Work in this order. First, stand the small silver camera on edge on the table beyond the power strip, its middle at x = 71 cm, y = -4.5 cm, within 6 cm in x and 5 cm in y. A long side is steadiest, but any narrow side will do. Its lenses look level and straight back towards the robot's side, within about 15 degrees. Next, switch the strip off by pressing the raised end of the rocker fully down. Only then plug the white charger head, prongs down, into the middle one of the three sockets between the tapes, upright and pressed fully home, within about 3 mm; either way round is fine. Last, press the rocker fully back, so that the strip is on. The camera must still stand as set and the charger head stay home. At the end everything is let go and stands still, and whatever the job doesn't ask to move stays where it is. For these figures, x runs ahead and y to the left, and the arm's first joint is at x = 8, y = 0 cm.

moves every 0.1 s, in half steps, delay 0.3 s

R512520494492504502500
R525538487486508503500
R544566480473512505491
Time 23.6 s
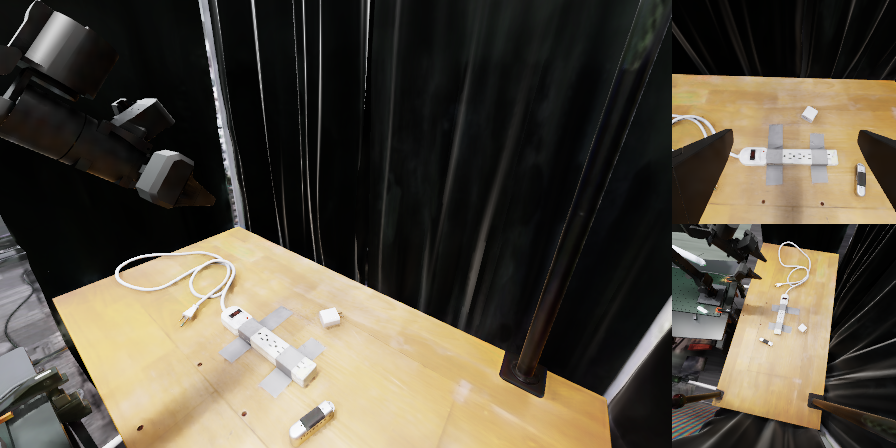C525 R447537348547564561579500439086

R554586475465514506491
R564604467457516508491
R568608466455516509500
R568610466456514511491
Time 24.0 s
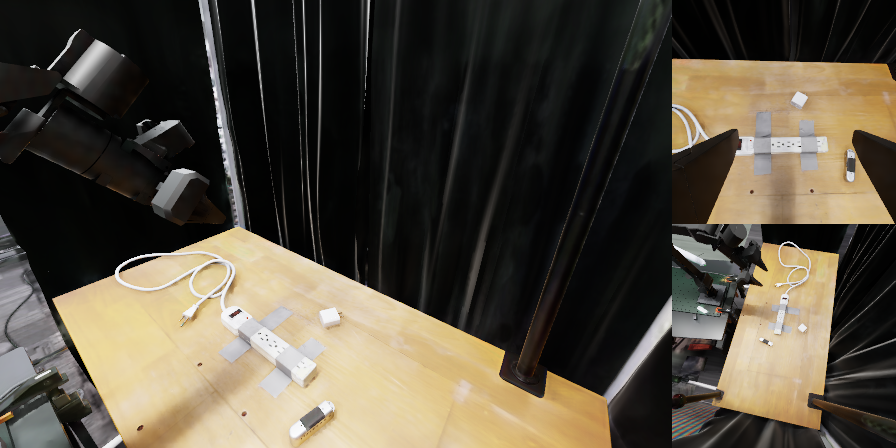C525 R454549345548575546575493434074

R568606466456512511500
R564602467459510512493
R561600469461510511500
R555598472465508511493
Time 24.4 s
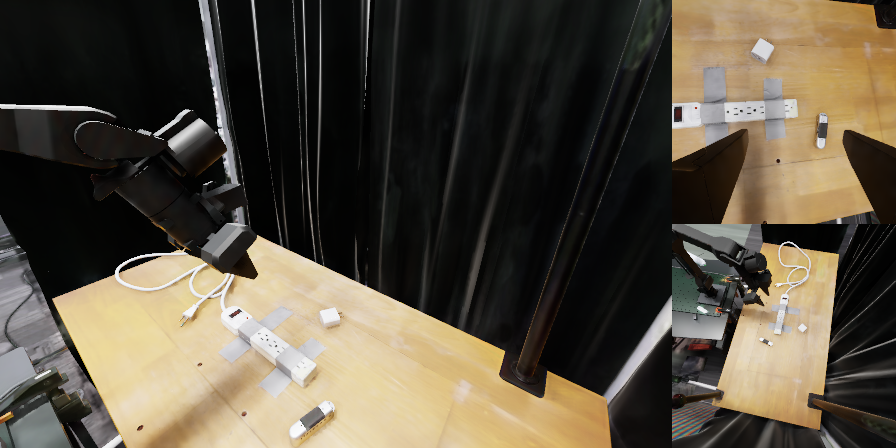C525 R467571338544588516570477432060

R553594471468506512500
R549590473472504512495
R545588473474504511500
R539582476478504509500
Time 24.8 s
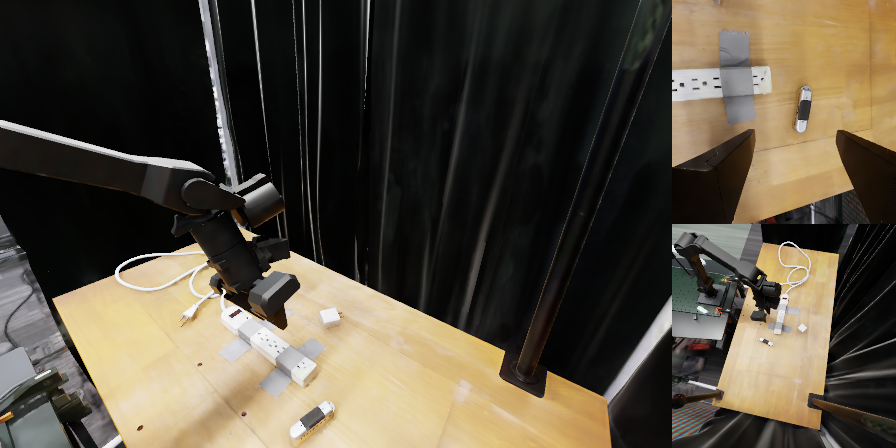C525 R478591331537593491569467435050

R534578478481504507500
R525564483488502506500
R518552486491502505500
R510524493
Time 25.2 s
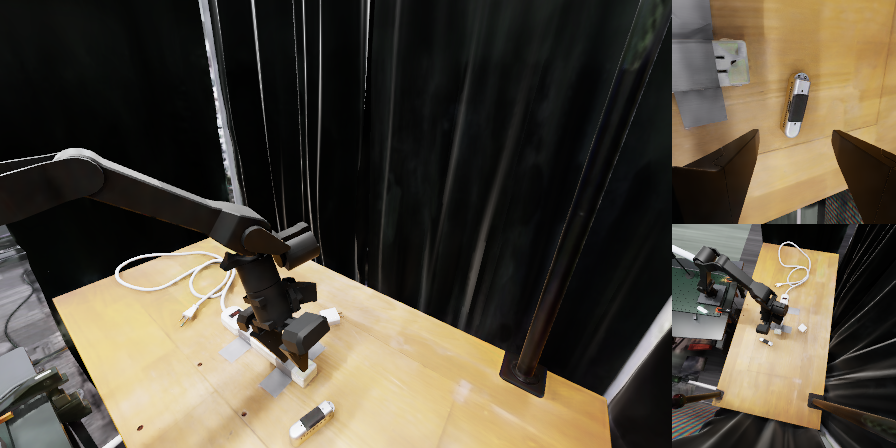C525 R485608326529592475570462439050

R505506497
hold
hold
hold
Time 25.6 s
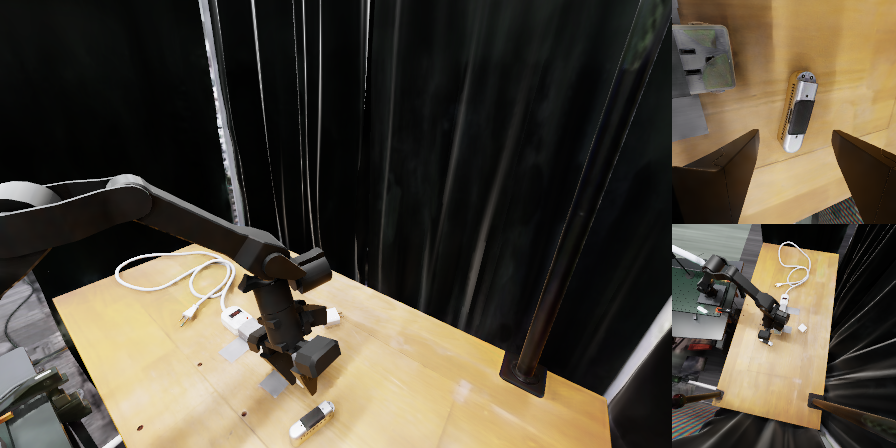C525 R487615324527592472570461440050

hold
R504518489
R508536480502502499500
R514552475
R517554476
R514546484500500500487
R512538487500500500487
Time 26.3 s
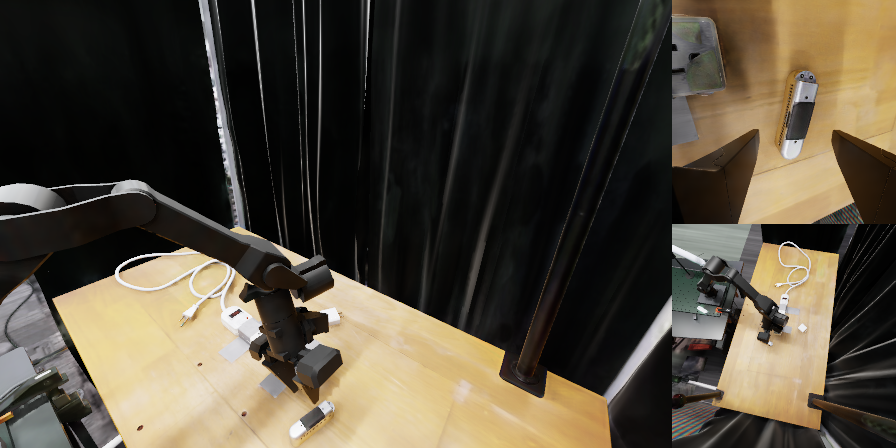C525 R489620321527592472569461439050

R506522495500500500469
R501510497500500500476
R498504501500500500483
R499502498498500501487
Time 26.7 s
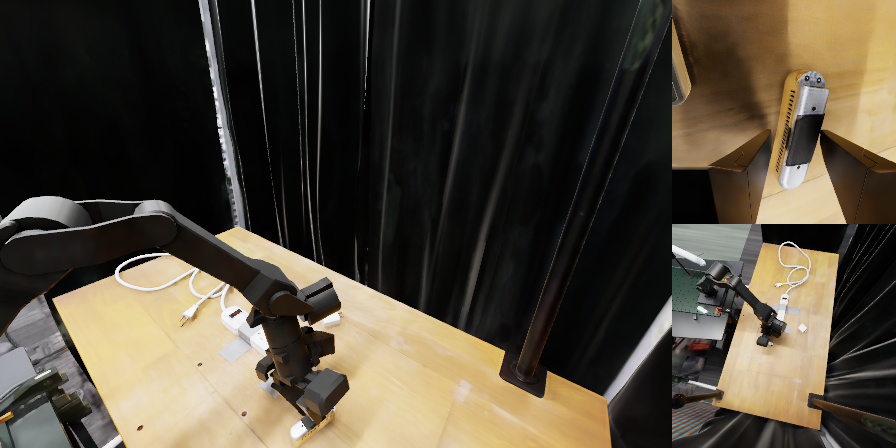C525 R491628318527592472569461439027

R500500500500500500488
R500500500500500500488
hold
R497480499500496509490
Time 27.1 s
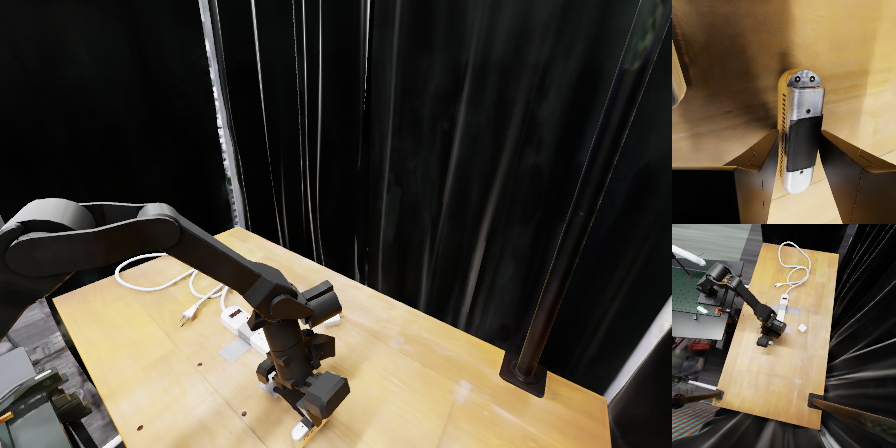C525 R491628318527592472569461439023

R494460501500492518490
R477448503504484534490
R457446504506476546490
R441464507512472554490
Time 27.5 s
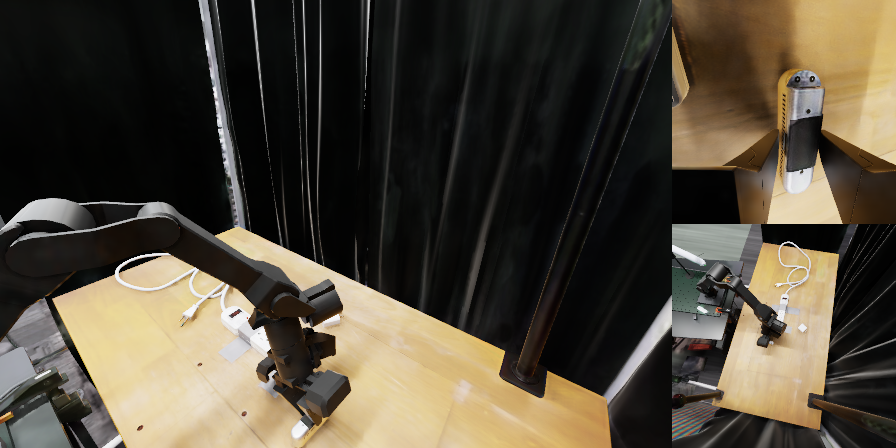C525 R490625318522594473573466441023

R430484508515470555490
R426496508518472554490
R421500508521476554490
R421500508525480554490
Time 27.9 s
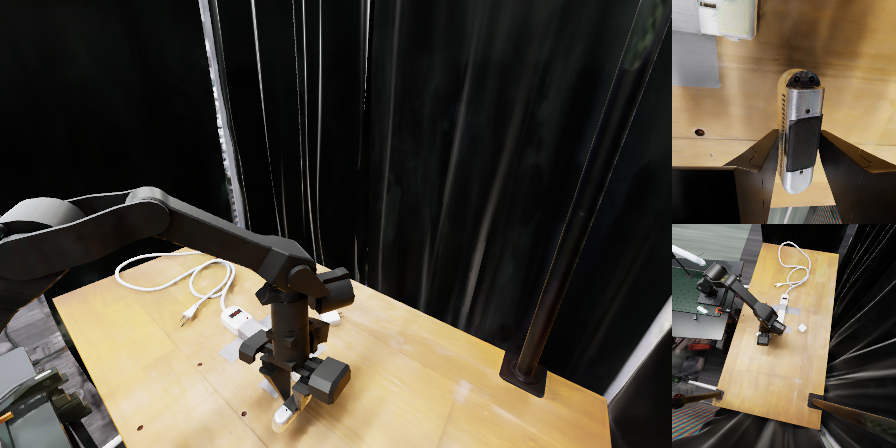C525 R480617319492598481589498454023

R421500508530482554490
R440516506532490551490
R462530504535496547490
R489536501529504535490
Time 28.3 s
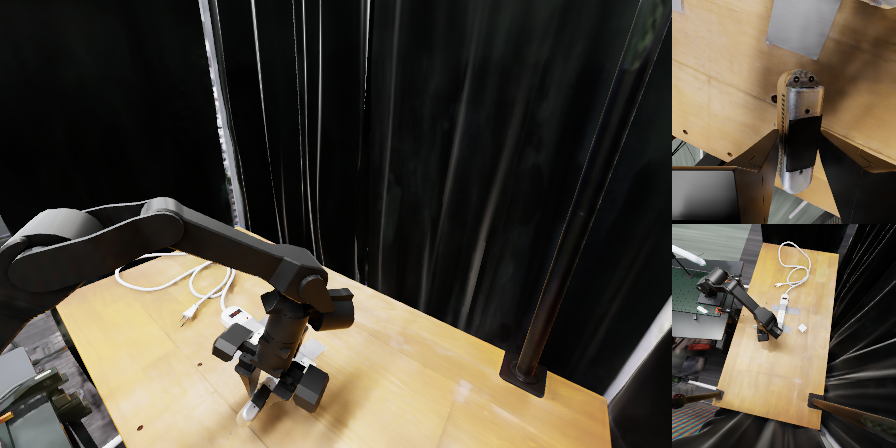C525 R465617321458590495587539470023

R506536499522506522490
R509520500510504511490
R503506501
hold
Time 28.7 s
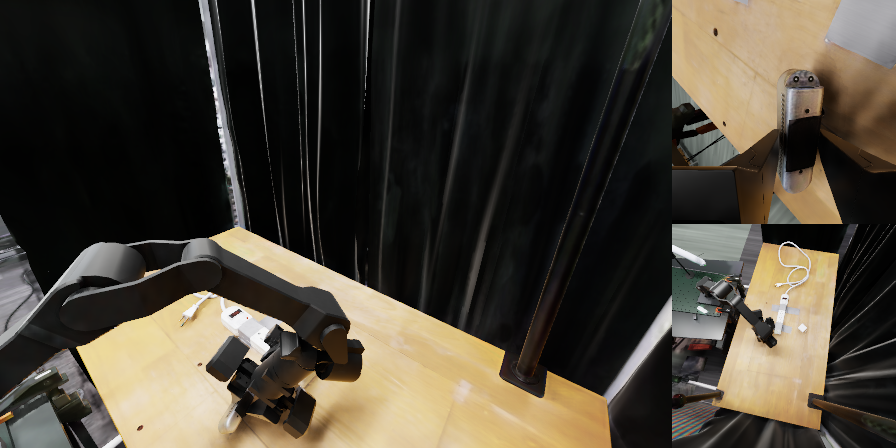C525 R461624321436576513573565479023

hold
hold
R502502499
R500506500
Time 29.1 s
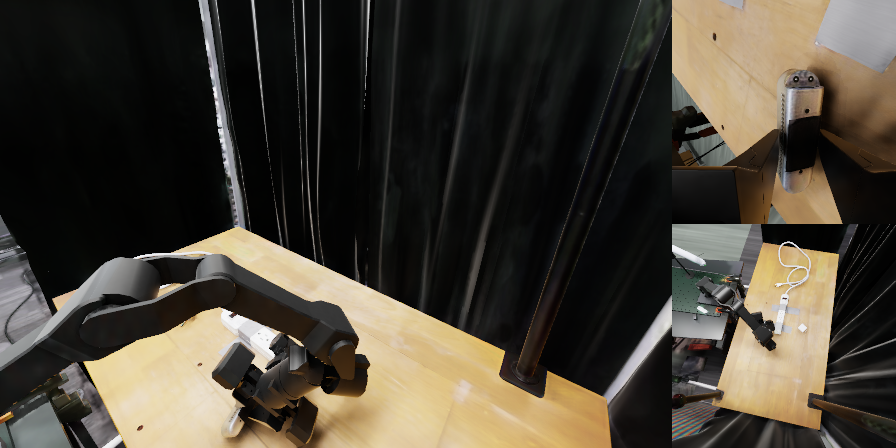C525 R461625321435574514572567480023

R500508500
R500508500
R500508500
R500508500
R500508500
R500508500
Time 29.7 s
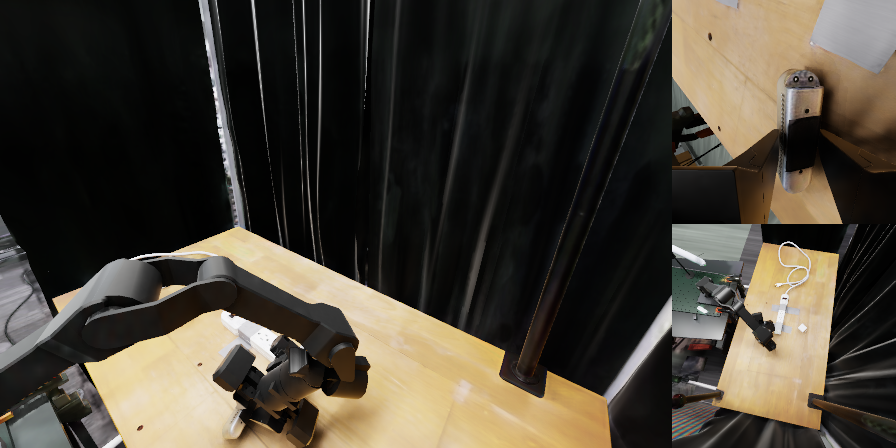C525 R461626321435575514572567480023

R500500500
R500500500
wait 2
R506498499499500498514
R512494496499500494512
R514492497497498490519
R513490498496498488506
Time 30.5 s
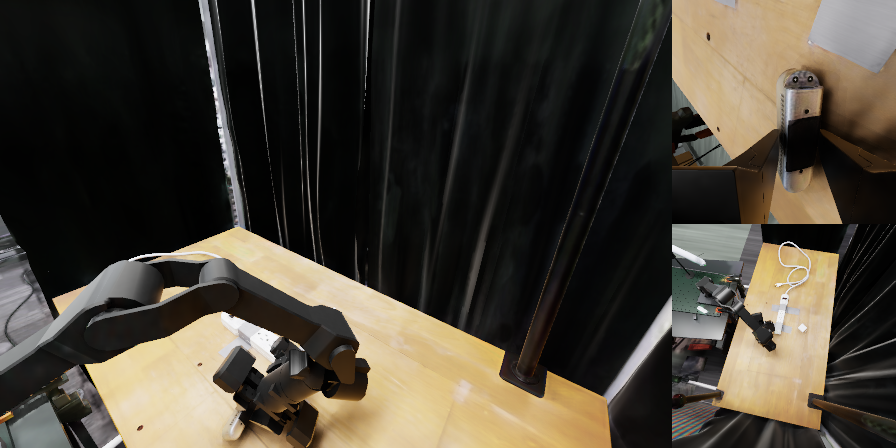C525 R461627321435575514572567480024

R508488498490496476509
R503488496485492465500
R497488499480490452500
R497486499478492444500
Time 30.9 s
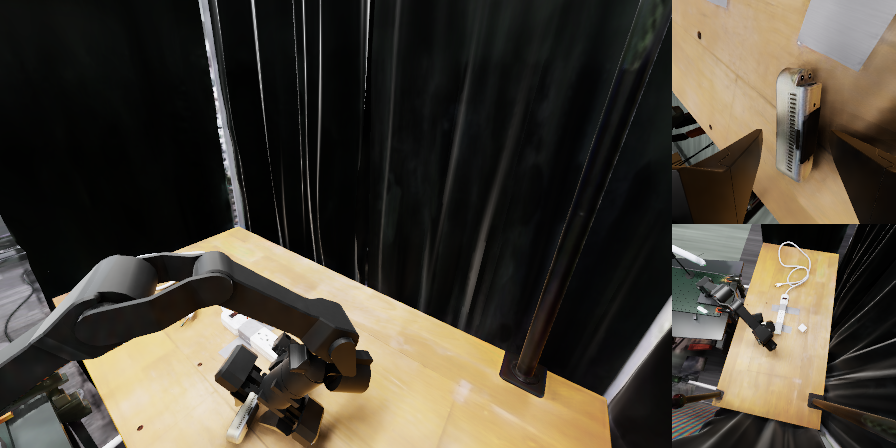C525 R463625321442581511578559479045

R496490502483496439500
R496496502486498437500
R492500502493502438500
R490502503497504441500
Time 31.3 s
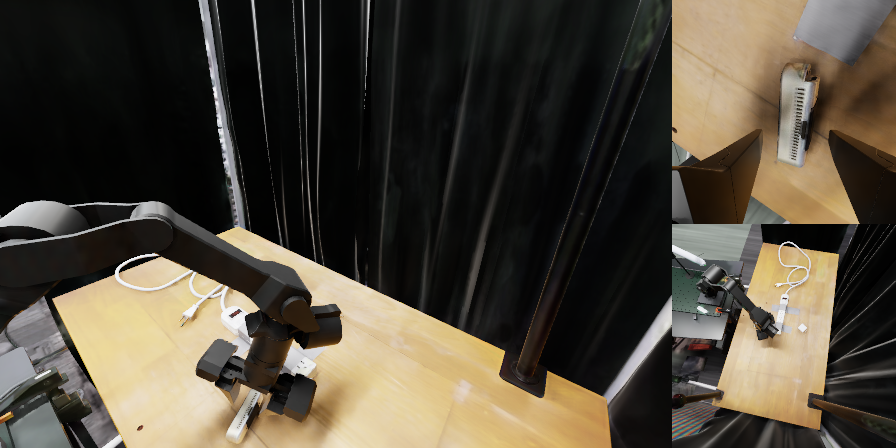C525 R463622321476597495595522479046

R492504502502504454500
R494504501503504467500
R498502501503502483500
hold
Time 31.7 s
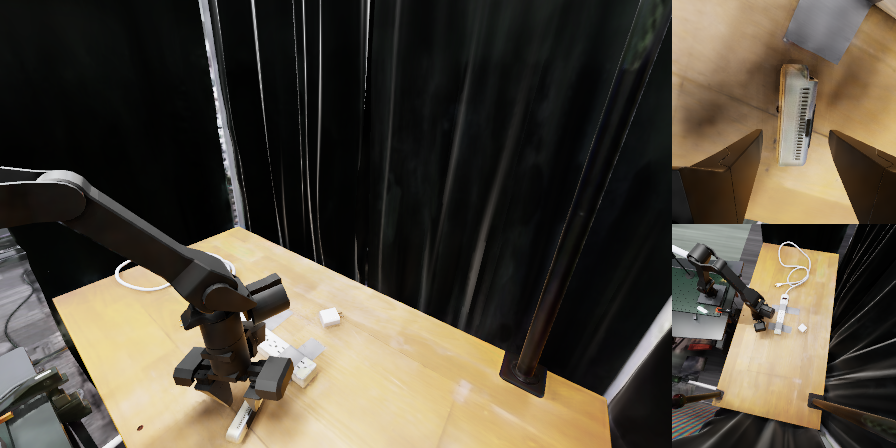C525 R461623321515598491596483478046

hold
hold
hold
hold
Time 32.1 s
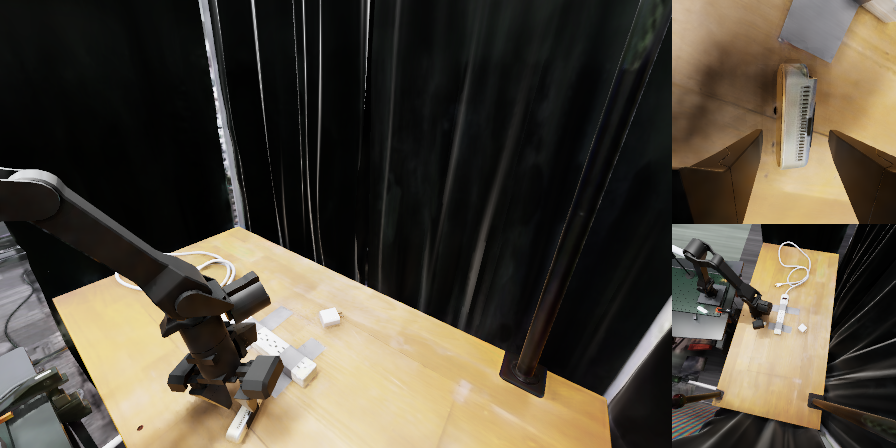C525 R461623321522597492594477477046

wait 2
R502512499500504500496
R505524497499506498500
R506526499499504498490
R504524500
R502514499498502501472
R501508497498502501478
